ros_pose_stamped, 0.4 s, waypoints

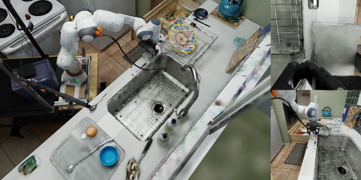R 623 84 21, -4 0 -100, -68 73 3, 68. Camera 434 -866 1230, 3 45 -89, 100 -7 0
pose: {position: {x: 0.6231, y: 0.0841, z: 0.0208}, orientation: {x: 0.366, y: -0.930, z: -0.007, w: 0.021}}
gripper: {position: 0.0678}

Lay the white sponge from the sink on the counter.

pose: {position: {x: 0.6370, y: 0.0864, z: 0.0117}, orientation: {x: 0.367, y: -0.930, z: -0.001, w: 0.004}}
gripper: {position: 0.0274}
